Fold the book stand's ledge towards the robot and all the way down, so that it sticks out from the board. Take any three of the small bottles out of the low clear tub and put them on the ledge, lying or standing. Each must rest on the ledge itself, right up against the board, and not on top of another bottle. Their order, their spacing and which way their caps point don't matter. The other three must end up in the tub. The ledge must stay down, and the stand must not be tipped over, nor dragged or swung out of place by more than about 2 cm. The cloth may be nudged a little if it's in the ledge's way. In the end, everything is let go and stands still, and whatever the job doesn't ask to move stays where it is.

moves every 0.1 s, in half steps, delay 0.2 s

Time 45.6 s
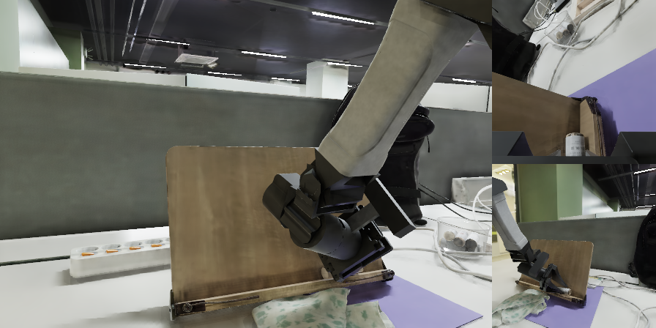C506 R547560390568538562532562428029

R500504497
R506472485
R511440473
R532406466496496498510
R550380467493492495510
R595390490486478486506
R637414510477468478500
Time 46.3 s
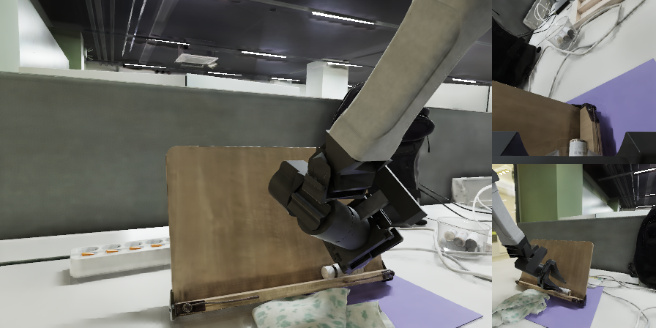C506 R550550385567539564533561428041

R667440531468456470500
R664446552465444467500
R644448576467430465500
R633454590465420464500
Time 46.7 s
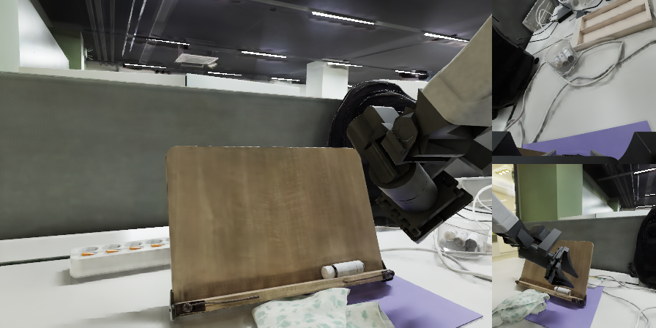C506 R578541386564544563544547423040

R619466612465418464500
R609478630465416464500
R592498626467422465500
R581512609465428467500
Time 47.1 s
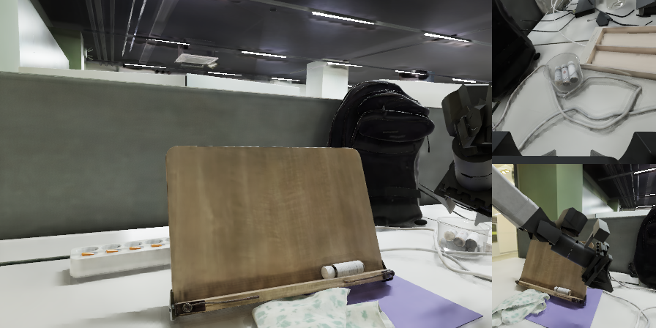C506 R604537400550549571570526433040

R568520587467440473500
R565522573469452478500
R557520557475464485500
R554520547480474488500
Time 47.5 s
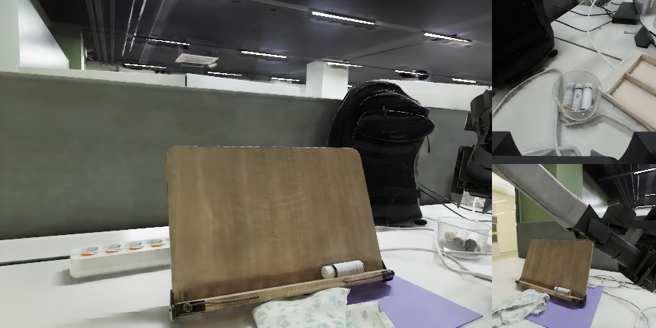C506 R618539418535553577589508454040

R533516522484484493500
R517514505489490496500
R505510493490496498500
R505504496
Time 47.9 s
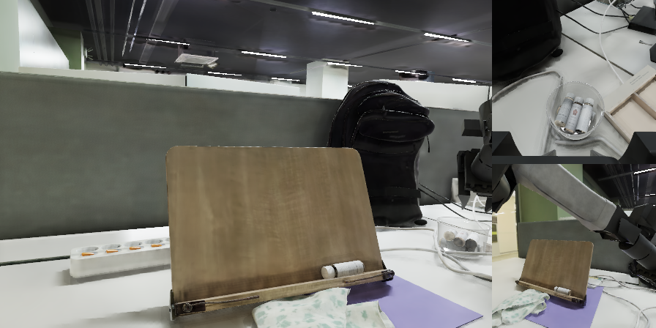C506 R625541424530556577593501463040

R506500498
R507498499
R508498501
R506500501
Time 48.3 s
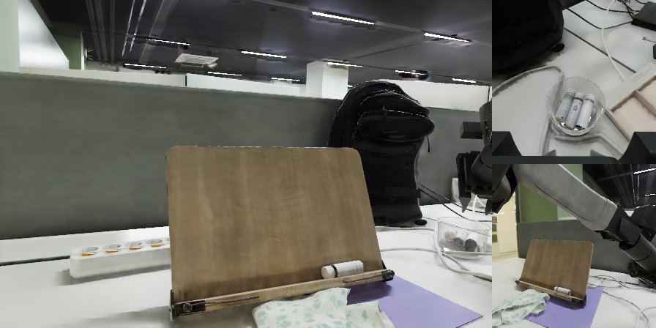C506 R624542424529558576594500465040

R504502499
R504502499
R504500499
R504498499
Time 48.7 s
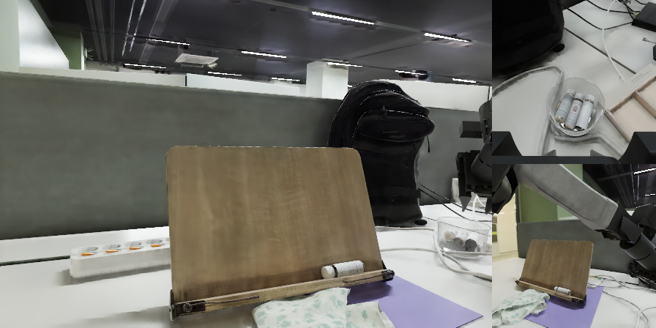C506 R624542424528558576594500465040

R503498500
R503498500
R503498500
R503498500
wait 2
R510504528508506504493
R518508557512510508493
R519510564515512509490
R521514570516516513500
